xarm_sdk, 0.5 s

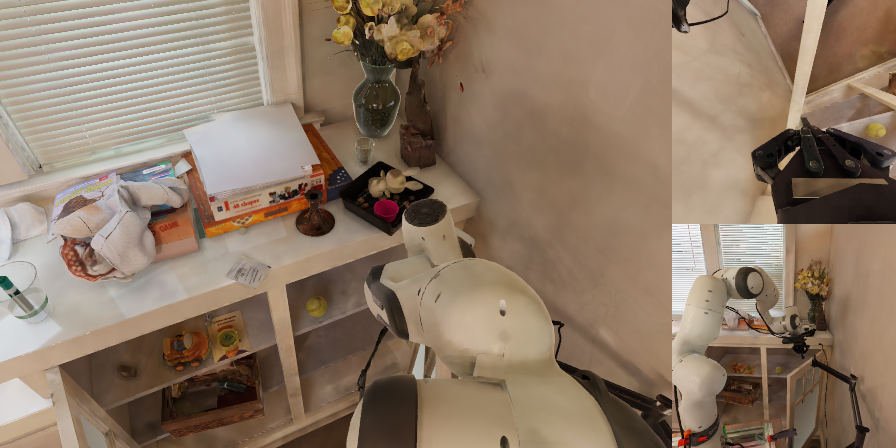R 419 -504 -68, -9 -26 -96, 64 72 -26, 0. Camera 150 3 749, 54 -43 -72, -62 -79 0
arm.set_servo_cartesian([418.6, -504.4, -67.9, -165.1, 6.0, 140.1])
arm.set_gripper_position(0)

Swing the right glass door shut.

arm.set_servo_cartesian([385.6, -547.1, -74.6, -162.4, 1.0, 138.8])
arm.set_gripper_position(3)
